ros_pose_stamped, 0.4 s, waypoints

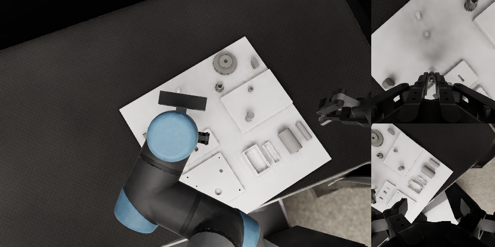R 328 -244 299, -2 1 -100, -64 -76 0, 85. L 450 10 58, 16 -9 -98, -46 -89 0, 12. Camera 317 44 833, 19 -7 -98, -32 -95 0
right_pose: {position: {x: 0.3278, y: -0.2440, z: 0.2989}, orientation: {x: -0.939, y: 0.343, z: 0.013, w: 0.003}}
right_gripper: {position: 0.0849}
left_pose: {position: {x: 0.4496, y: 0.0100, z: 0.0582}, orientation: {x: 0.967, y: -0.238, z: 0.088, w: 0.023}}
left_gripper: {position: 0.0122}

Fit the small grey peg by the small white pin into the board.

right_pose: {position: {x: 0.3278, y: -0.2440, z: 0.2988}, orientation: {x: -0.939, y: 0.343, z: 0.014, w: 0.003}}
left_pose: {position: {x: 0.4489, y: 0.0106, z: 0.0513}, orientation: {x: 0.967, y: -0.238, z: 0.087, w: 0.023}}
left_gripper: {position: 0.0001}
